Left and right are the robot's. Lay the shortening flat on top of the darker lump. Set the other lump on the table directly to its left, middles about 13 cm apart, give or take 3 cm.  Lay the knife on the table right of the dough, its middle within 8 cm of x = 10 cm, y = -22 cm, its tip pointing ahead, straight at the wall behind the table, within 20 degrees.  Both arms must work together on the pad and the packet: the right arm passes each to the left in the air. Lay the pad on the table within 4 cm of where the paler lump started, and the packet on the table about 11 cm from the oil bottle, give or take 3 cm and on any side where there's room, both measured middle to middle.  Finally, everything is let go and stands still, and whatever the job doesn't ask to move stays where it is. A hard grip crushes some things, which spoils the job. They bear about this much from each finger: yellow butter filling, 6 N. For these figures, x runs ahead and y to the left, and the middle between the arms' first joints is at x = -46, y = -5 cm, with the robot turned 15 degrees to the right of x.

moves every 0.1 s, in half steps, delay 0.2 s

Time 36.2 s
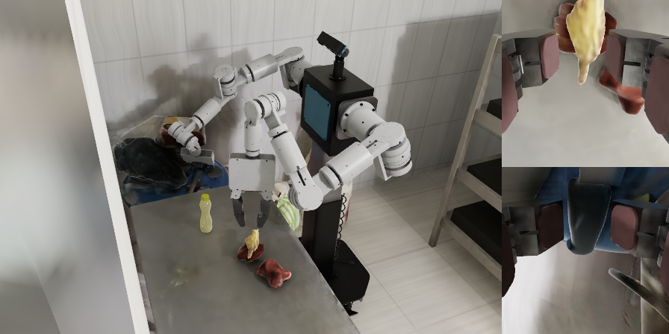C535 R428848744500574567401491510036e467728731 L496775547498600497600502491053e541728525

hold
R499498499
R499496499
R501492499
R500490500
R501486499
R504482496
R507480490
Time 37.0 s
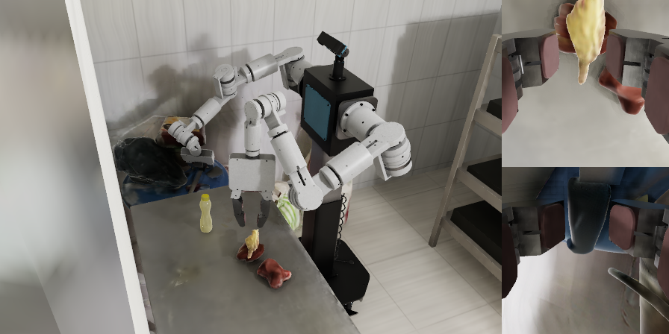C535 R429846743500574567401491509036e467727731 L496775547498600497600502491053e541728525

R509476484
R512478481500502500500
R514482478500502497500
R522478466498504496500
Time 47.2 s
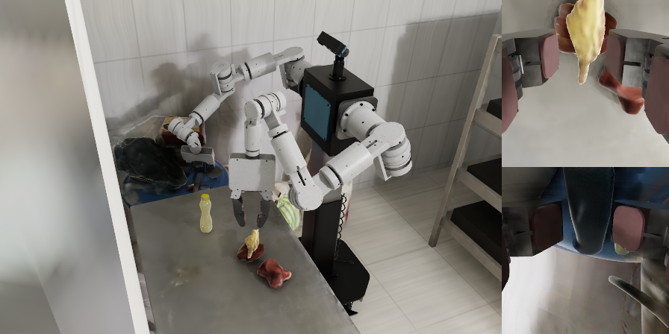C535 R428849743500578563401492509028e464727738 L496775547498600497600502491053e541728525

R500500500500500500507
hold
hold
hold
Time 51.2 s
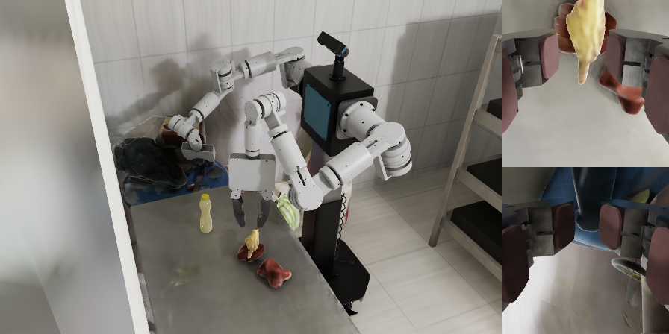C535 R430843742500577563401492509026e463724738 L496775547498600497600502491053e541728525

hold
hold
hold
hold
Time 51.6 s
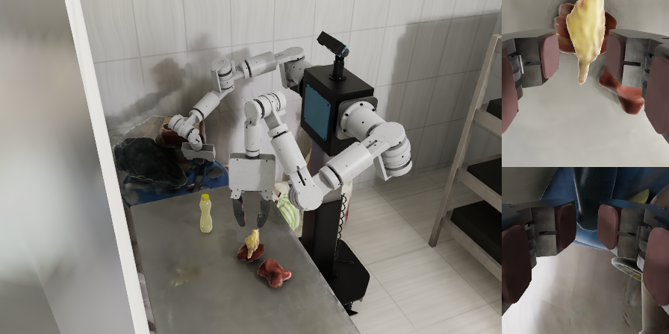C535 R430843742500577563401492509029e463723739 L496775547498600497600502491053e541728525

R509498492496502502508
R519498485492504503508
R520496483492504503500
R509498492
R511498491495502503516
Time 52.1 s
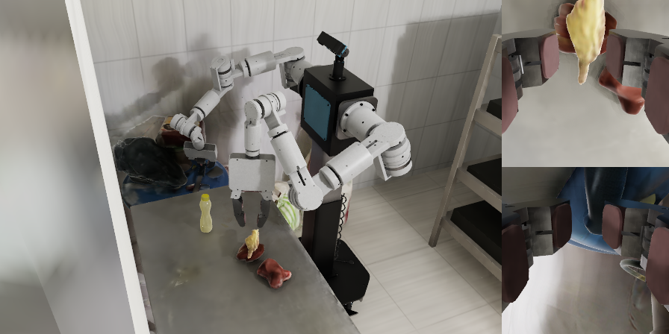C535 R434842738500580560401491512036e462722742 L496775547498600497600502491053e541728525

R519498485492504503518
R520498483492502503500
R520496483490504505500
R520496483492504503500
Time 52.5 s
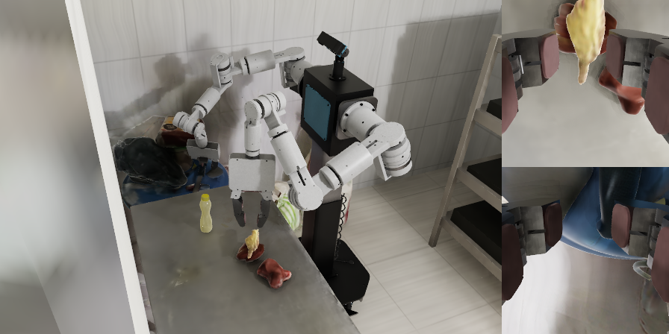C535 R437842736499583556402489514052e461720746 L496775547498600497600502491053e541728525

R519496485492504503500
R513498488495502503500
R515498489495502503517
R520498486492504503517
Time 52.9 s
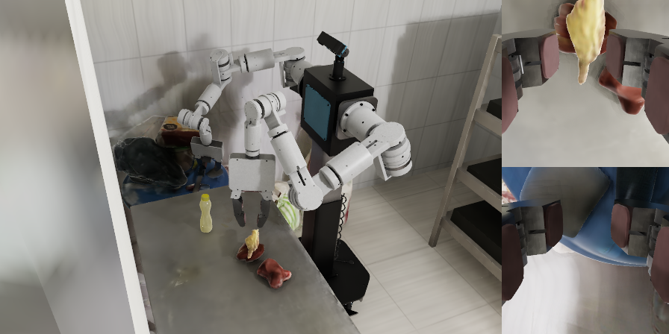C535 R441841733498586551402487518053e460718751 L496775547498600497600502491053e541728525

R520496486492504503500
R519496488493502505500
R516498488493502505500
R515498489493502502500
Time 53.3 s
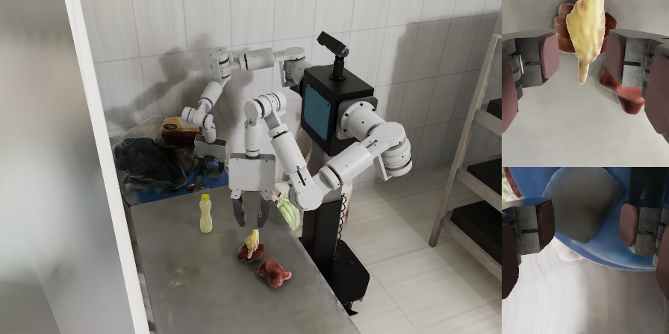C535 R446841730497589546403485521069e459717755 L496775547498600497600502491053e541728525

R514498491493502502500
R512498492
R511498499492506503509
R510498504486510506509
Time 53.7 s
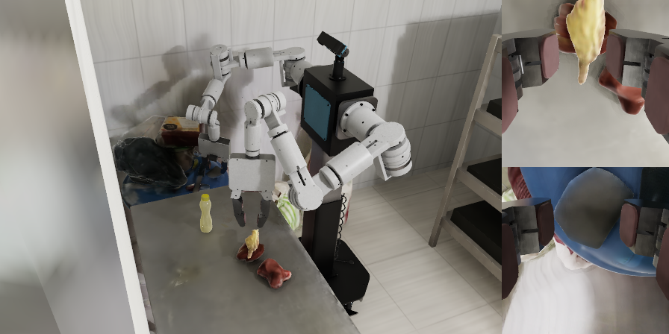C535 R449841727496591542404485523069e459715760 L496775547498600497600502491053e541728525

R509498508488510508500
R509498505490506505500
R506498508488508505507
R501500511486510506508
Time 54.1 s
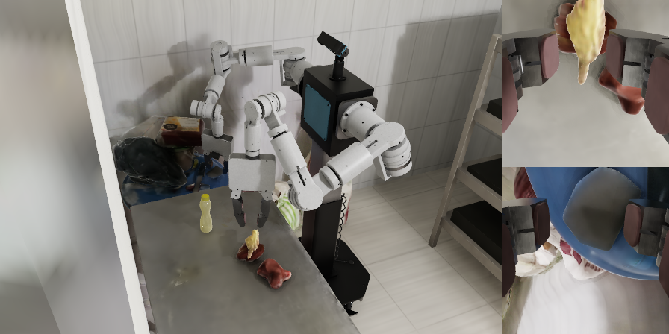C535 R451840728494594534406483531077e459713770 L496775547498600497600502491053e541728525

R499500513488508505500
R502500510489508506500
R500498508490508505508
R500498508492506503507
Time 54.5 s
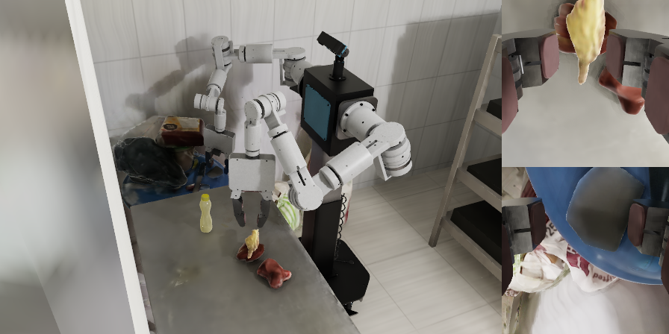C535 R452840729492597524410482539083e460711780 L496775547498600497600502491053e541728525

R500500508492506503500
R499500507492506503500
R499500507493506505500
R499500507493504505500
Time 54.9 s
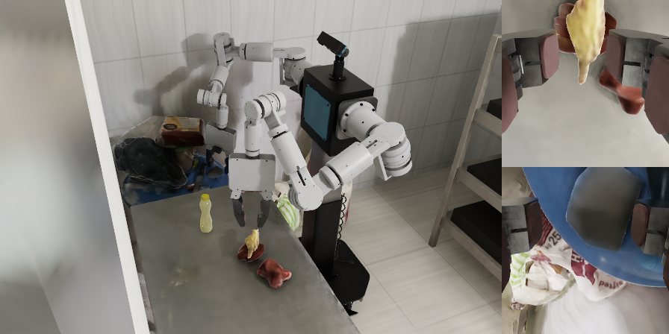C535 R452840731490598518412483544090e461710788 L496775547498600497600502491053e541728525

R499500504
R499500504496504502508
R500500506492506503508
R500500506492506503500
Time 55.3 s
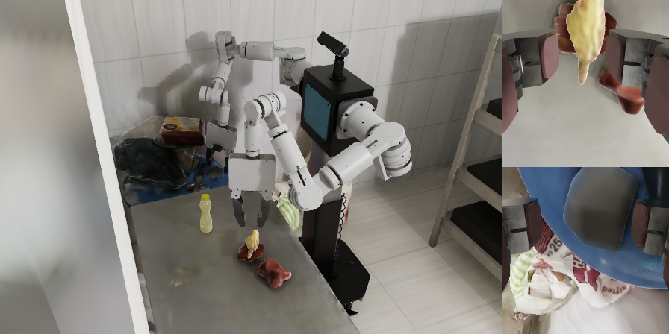C535 R451840731488598514414483548095e463709794 L496775547498600497600502491053e541728525

R499500507495506503500e510484525
R500500506493504505500e511482523
R499500507493504505500
R499500507493504502500
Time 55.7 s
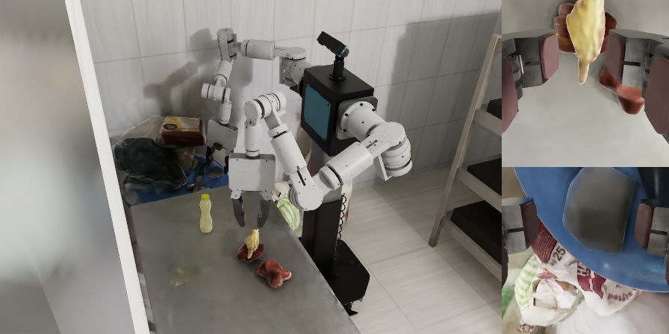C535 R451840732485599508417483553097e466708801 L496775547498600497600502491053e541728525

hold
hold
hold
hold
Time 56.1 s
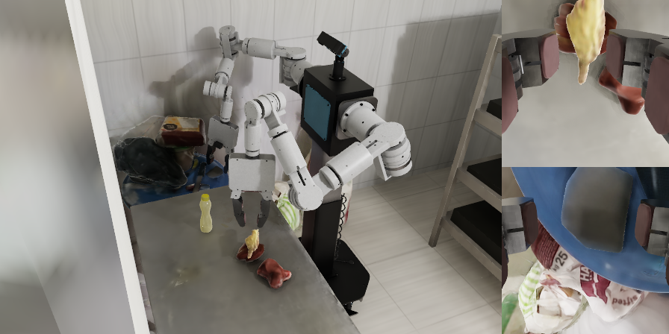C535 R451840733485599506418484555097e467708804 L496775547498600497600502491053e541728525

R496520507e500510503
R491558525500504500500e503526508
R495566530e503528511
R500534518e503514505
R502506504
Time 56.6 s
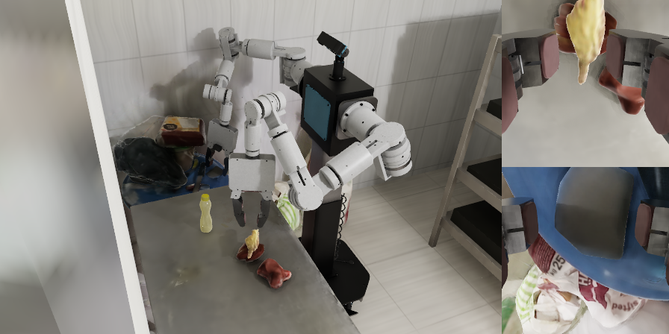C535 R449849736484599506418484555097e468710805 L496775547498600497600502491053e541728525

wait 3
R500502500
R500504500
hold
R500504500
R500504500
R500504500e497488492
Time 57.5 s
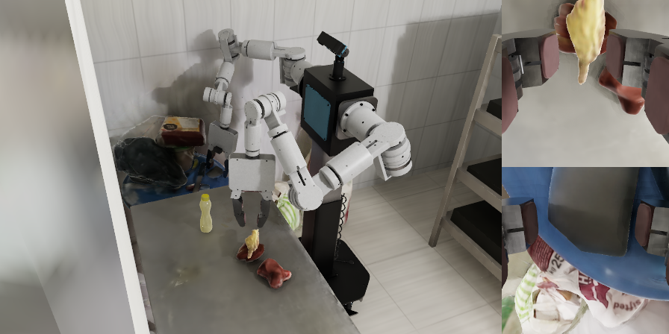C535 R450850737485599506418484556097e468711806 L496775547498600497600502491053e541728525

R500504500e495486490
R499504501
R500504500
R500504500
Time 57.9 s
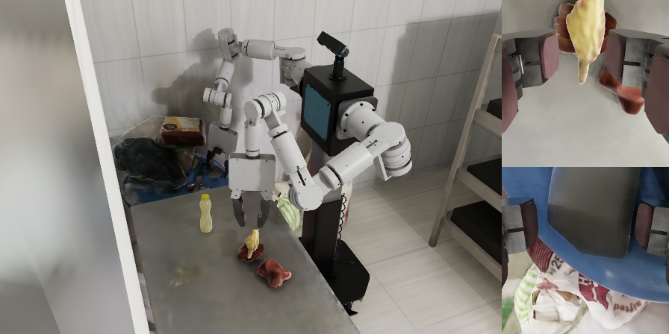C535 R450851737485599506418484555097e468710805 L496775547498600497600502491053e541728525

R500504500
R501504501
R501504501
R500504500e497488492
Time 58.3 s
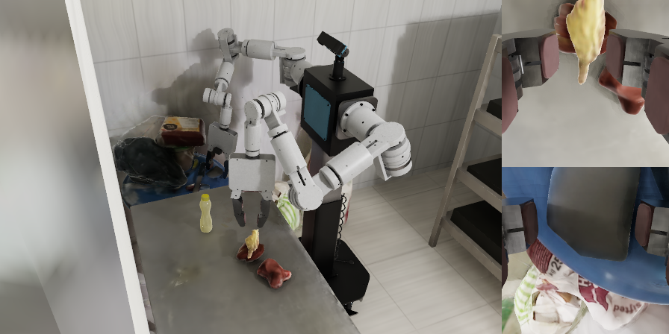C535 R449851737484599506418484555097e467709805 L496775547498600497600502491053e541728525

R500504500e495486490
R500500500
R500500500
hold
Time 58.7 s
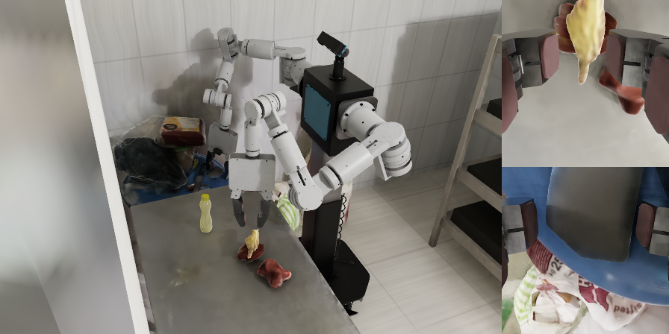C535 R450852737485599506418484555097e467708804 L496775547498600497600502491053e541728525

R500498500
R500496500
hold
hold
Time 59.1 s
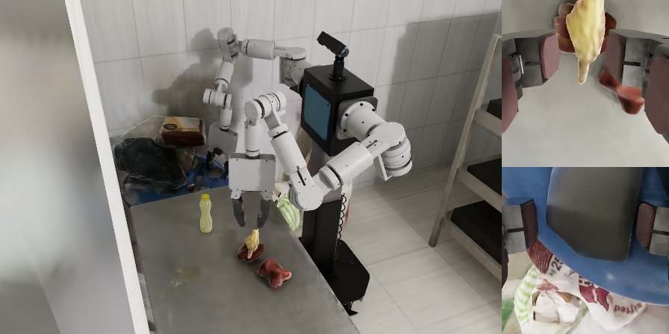C535 R450852736485599506418484555097e467708804 L496775547498600497600502491053e541728525

R499500501500500500492
R497502503500500500492
R497502503500500500493
R497502503500500500494
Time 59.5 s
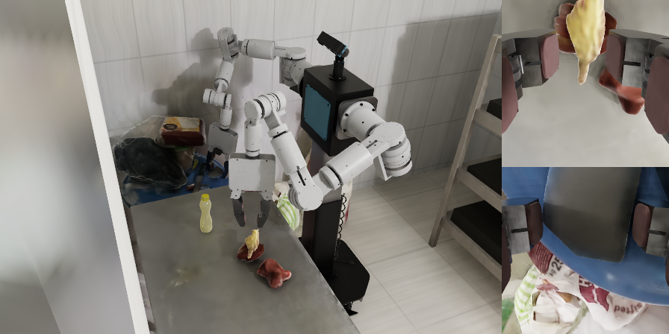C535 R450852736485599506418484555083e467708804 L496775547498600497600502491053e541728525

hold
R500500500500500500492e497490492
R500502500500500500494e497488492
R499502501501500501508
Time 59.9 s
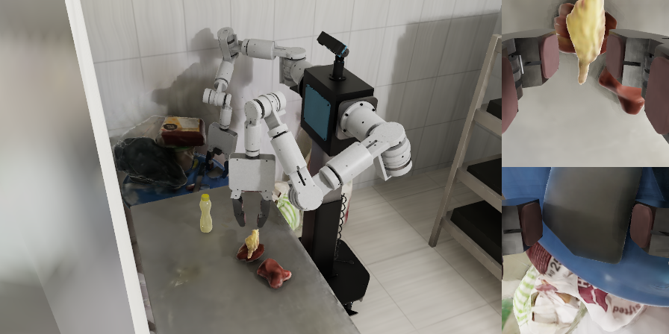C535 R449852737484599505418484555071e467707803 L496775547498600497600502491053e541728525

hold
hold
R500500500500500500505
hold
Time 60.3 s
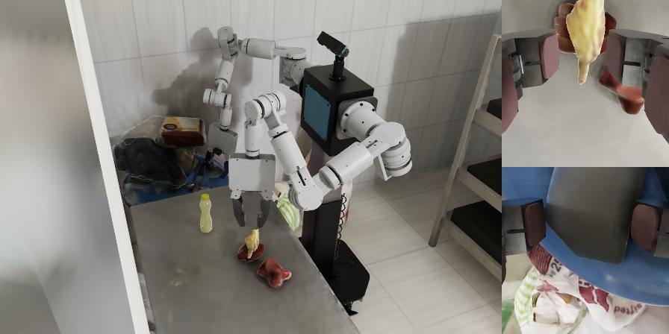C535 R449852736484599506419484556070e467706803 L496775547498600497600502491053e541728525

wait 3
R499498499500498500500
R498498496500496500500
R500500494500492500500
R498500493500490500500
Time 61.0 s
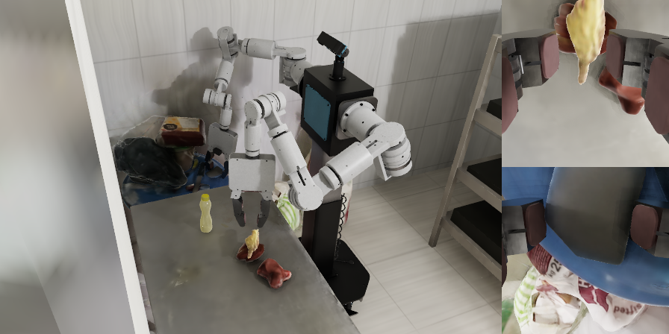C535 R449852736484599506418484555071e466706803 L496775547498600497600502491053e541728525

R498500493500492500500
R498500493500494500500
R500500494499494499500
R500498494499494499500e500486494
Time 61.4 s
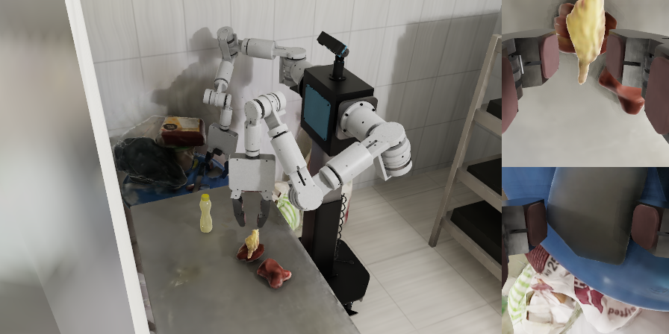C535 R449852735484599506415483550071e466706802 L496775547498600497600502491053e541728525

R500498494500494500500e497484489
R497500497
R498500496500494500500
R500500497
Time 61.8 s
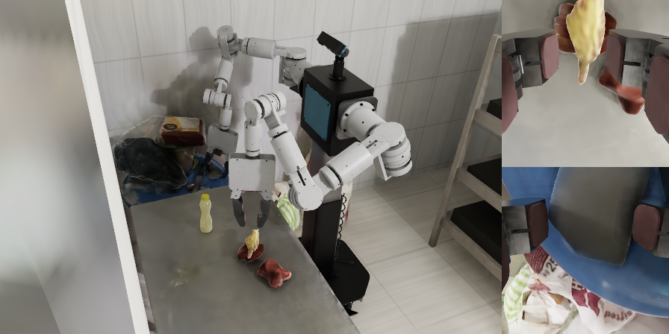C535 R449852734484599505413484547071e466704801 L496775547498600497600502491053e541728525

R500500497
R500498494500496500500
R500498494500494500500
R500500494500494500500
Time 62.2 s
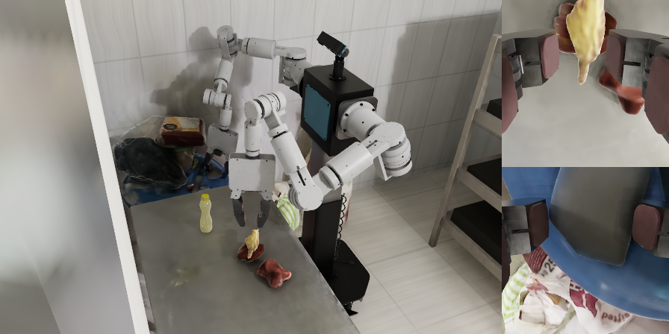C535 R449852734484599504412484544071e466704801 L496775547498600497600502491053e541728525

R500500494e498488493
R500500494500496500500e497486492
R498498496500494500500
hold
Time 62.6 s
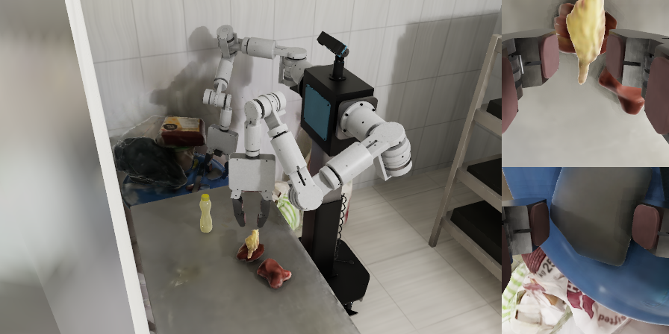C535 R449852732484599504410484541071e466703800 L496775547498600497600502491053e541728525

hold
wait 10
R498500496500496500500
R498500493500492500500
R499500489499486501500
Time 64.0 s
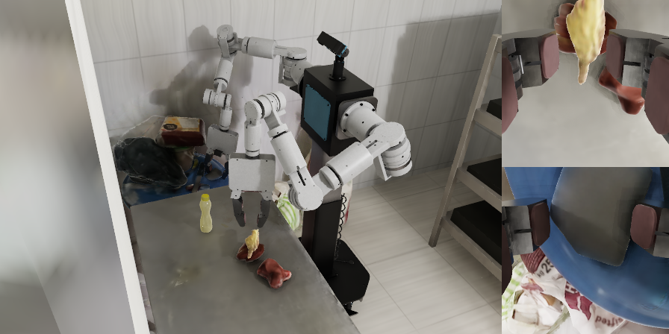C535 R449852732484599503409484539071e465703799 L496775547498600497600502491053e541728525

R498500487499484501500
R500500492500488500500
R498498493500488500500
R498498493500488500500
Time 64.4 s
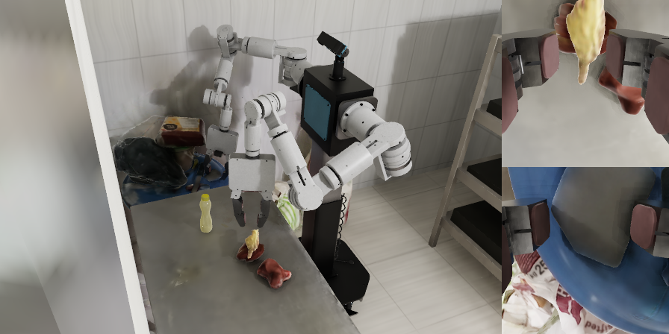C535 R449852730483599501406484530071e465702799 L496775547498600497600502491053e541728525

R498500493500490500500e497488492
R498500493500490500500e498488490
R498500493500490500500
R500500494500492500500
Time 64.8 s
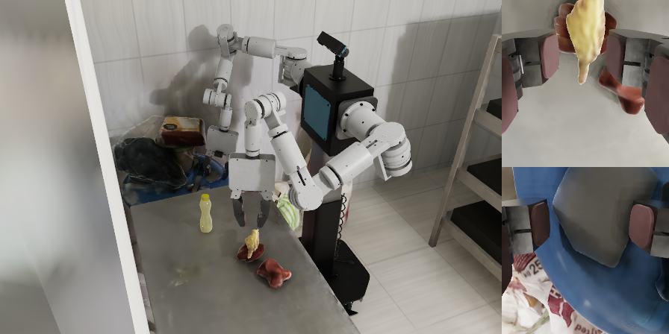C535 R449852728484599500404484522071e465701799 L496775547498600497600502491053e541728525

R500498494500492500500
R498500496500494500500
R498500496500494500500
R500500494500492500500
